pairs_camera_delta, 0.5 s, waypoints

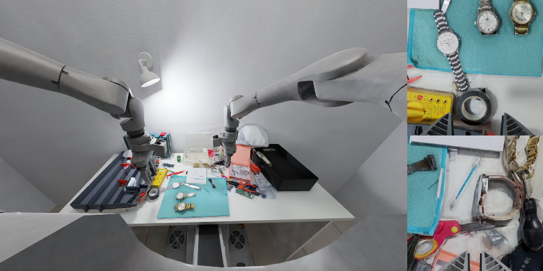R 140 178 715, 0 87 50, -9 -50 86, 10. L -245 201 542, 0 86 51, 4 50 -86, 48. Base. Camera 585, 0 -86 -50

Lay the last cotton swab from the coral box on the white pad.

R: position x=+68 y=-7 z=+26 rotation rx=+0.4 ry=-1.3 rz=-0.7 grip=-1 | L: position x=+0 y=+0 z=+0 rotation rx=+0.1 ry=+0.0 rz=+0.0 grip=+1 | base forward=+0 left=+0 turn_left=+0.0
